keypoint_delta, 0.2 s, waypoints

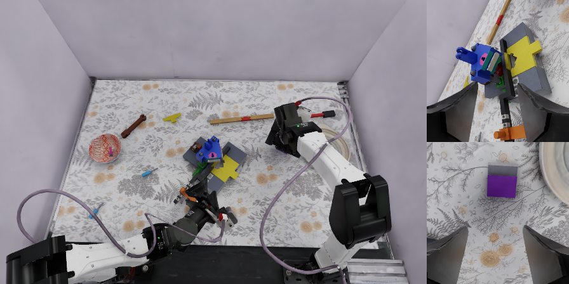R 246 822 405, 21 87 45, 89 2 -46, 70. L -14 749 227, 56 18 81, 49 71 -50, 51. Camera 909, 0 89 46, 100 0 0

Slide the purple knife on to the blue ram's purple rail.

R505524506516501496503498492 L500500500502503498498496502
